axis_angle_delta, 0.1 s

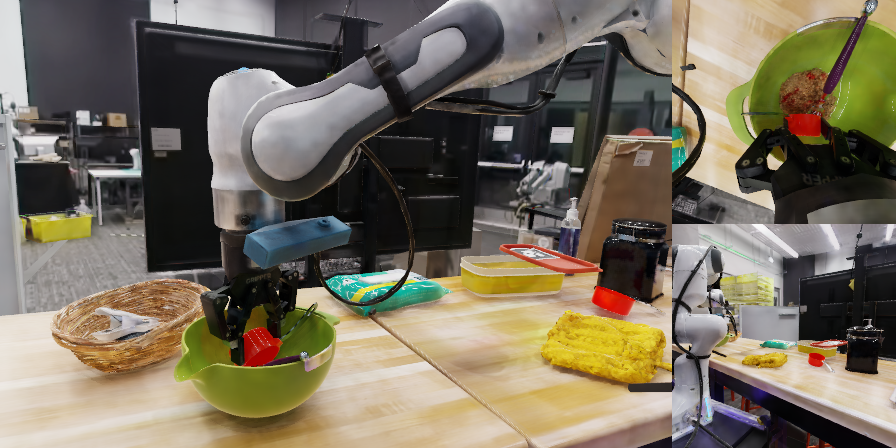R 474 372 51, 1 -6 -100, -21 98 -7, 57. Camera -31 618 318, 79 -58 -17, -59 -81 3

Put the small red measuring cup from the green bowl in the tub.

position: -0.1 -0.1 0.0; rotation: -0.65 0.66 0.38 0.3; gripper: 1.7
